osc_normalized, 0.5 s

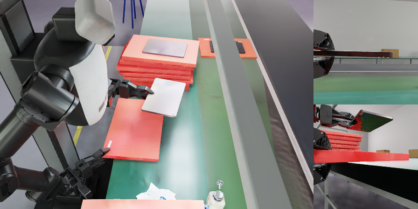R 65 -24 11, 67 74 0, 0 0 -100, 21. L 261 202 193, 98 -20 -2, -2 1 -100, 10. Camera 341 -747 1013, -4 73 -68, 100 6 0

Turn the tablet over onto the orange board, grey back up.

[0.000, 0.000, 0.000, 0.000, 0.000, 0.000, 1.00, -0.002, 0.000, -0.003, 0.000, 0.000, 0.000, 1.00]
